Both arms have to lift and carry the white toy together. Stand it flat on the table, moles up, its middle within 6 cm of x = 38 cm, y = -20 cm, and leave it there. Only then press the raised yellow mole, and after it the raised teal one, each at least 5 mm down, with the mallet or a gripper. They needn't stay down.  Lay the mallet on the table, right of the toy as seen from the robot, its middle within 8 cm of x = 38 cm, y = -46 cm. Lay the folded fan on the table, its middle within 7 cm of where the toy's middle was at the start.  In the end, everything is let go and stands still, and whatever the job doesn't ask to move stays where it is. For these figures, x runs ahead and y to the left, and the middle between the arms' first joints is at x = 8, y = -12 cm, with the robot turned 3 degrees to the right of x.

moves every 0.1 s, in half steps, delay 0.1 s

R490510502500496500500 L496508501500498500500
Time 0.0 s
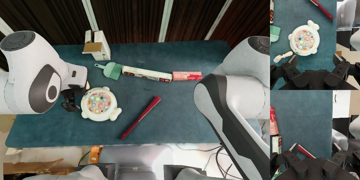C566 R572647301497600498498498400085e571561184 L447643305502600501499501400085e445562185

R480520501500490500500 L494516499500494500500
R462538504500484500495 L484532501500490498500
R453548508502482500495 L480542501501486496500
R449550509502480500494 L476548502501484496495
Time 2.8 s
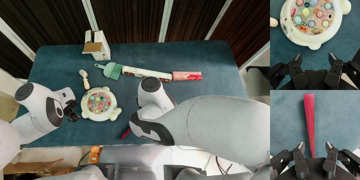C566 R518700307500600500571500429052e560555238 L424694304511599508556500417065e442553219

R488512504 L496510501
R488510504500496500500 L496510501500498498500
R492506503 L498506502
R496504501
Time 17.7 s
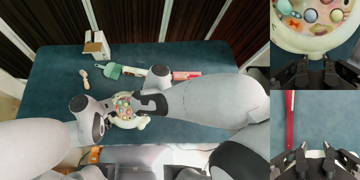C566 R520704319488599495535500406042e560559249 L468705295511599505547499412033e448553227

R549496466 L580488495504506497490
R549498466500502502500 L580490495502506498490
R547498468498504502500 L581490497502506498490
R549498467500504502500 L583490496502506498490
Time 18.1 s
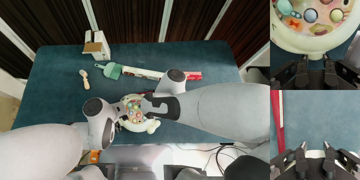C566 R534704314487599496532500405042e563556243 L481704292512599505544499410033e450553226

R549502467500504502500 L583494496502506498490
R549506467 L581498497502506498490
R536526474498502500500 L569518499
R519536481 L555530503504504497490
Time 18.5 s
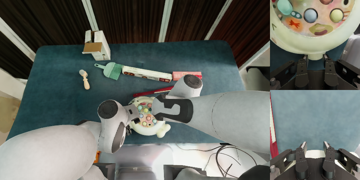C566 R547705309487599497528501404042e566555239 L494705289512599504541499409033e454554229

R504536485 L539530506
R494530491 L530522509
R489524494 L526516512
R485522492 L522512511
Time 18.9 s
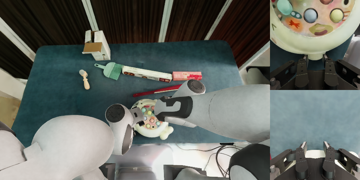C566 R551712308487599497527500404042e566557245 L497712288512599504540499408033e462556238

R485518492 L522508511
R485510492 L522502511
R485510492 L522502511
R485510492 L522502511
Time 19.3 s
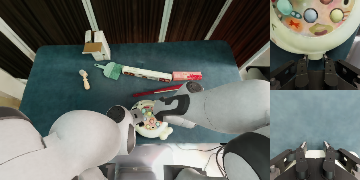C566 R551715308487599497527500404042e565558249 L497715288511599504540500408033e465558242

R491506495 L518500511
R495504497 L516500510
R502502500 L512502508
R504504501 L507502505
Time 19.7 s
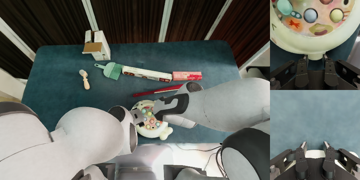C566 R551716308487599497527500404042e565559250 L498716288512599505539500408033e466558244

L505500505
L505498503
L503500504
L503500504
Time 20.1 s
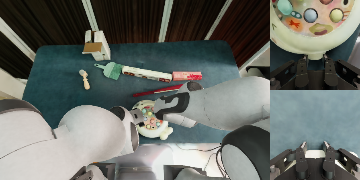C566 R552716308487599496528500404042e566559251 L498717288513599505539500408033e467559245

L505500503
L504498501
L502498502
hold
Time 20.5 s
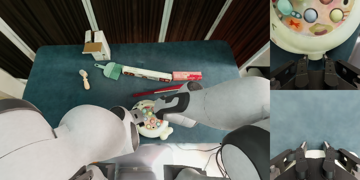C566 R552716308487599496528500404042e566559251 L498717288513599505539500408033e467559246

hold
R504500499 L500498502500500500529
R511500502 L498498500500500500529
R511500502 L498498500500500500529
R507500503 L495500497500500500521
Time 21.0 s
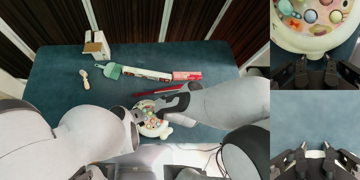C566 R553716308487599496528500404042e566559251 L499716289513599506539500408045e467559245

R507494503 L484494490500500500512
R511490504 L478484489
R511472504 L483456493
R509458503 L493436495
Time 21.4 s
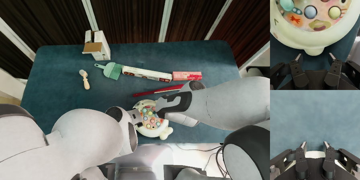C566 R554715309487599496528500404042e566558249 L496714288513599506539500408062e464557241

R506448499 L485432505498494502500
R506450497 L472444515496490503500
R499452496 L457470535496480503500
R493452497 L457484544496472503500
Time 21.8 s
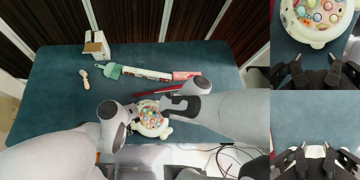C566 R554705309486599496528500404042e568555239 L492701291513599506545500411062e453553224

R481460495500500500492 L451496547496472503500
R471468495500500500492 L453498546496474503500
R460484492500502500487 L451500549496472501500
R458490493500502500493 L451500547496472503500
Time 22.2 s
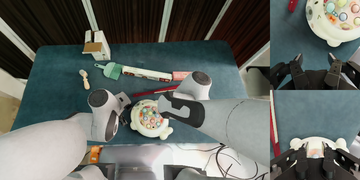C566 R549698308486599496528500404033e567553230 L482699301510599506563499422062e452553225

R456496493500500500488 L451498549496474503500
R455498495502500500493 L453498548496474503500
R453498498502502500489 L453500546496472501500
R453500498500502500494 L451500547496472501500
